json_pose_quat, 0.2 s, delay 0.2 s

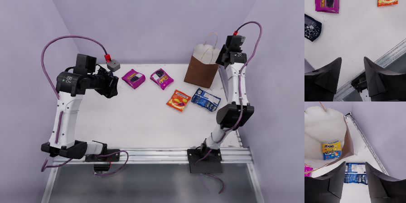R 463 -416 322, 68 -43 -60, -51 -86 4, 45. L 247 205 360, 51 -42 -75, -63 -78 1, 53. Camera -163 14 969, 49 -1 -87, -1 -100 1
{"right": {"position": [0.463, -0.416, 0.322], "rotation": [0.136, 0.864, -0.228, 0.428], "gripper": 0.045}, "left": {"position": [0.247, 0.205, 0.360], "rotation": [0.123, 0.884, -0.309, 0.329], "gripper": 0.053}}

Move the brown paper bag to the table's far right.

{"right": {"position": [0.465, -0.417, 0.319], "rotation": [0.136, 0.865, -0.227, 0.426]}, "left": {"gripper": 0.054}}
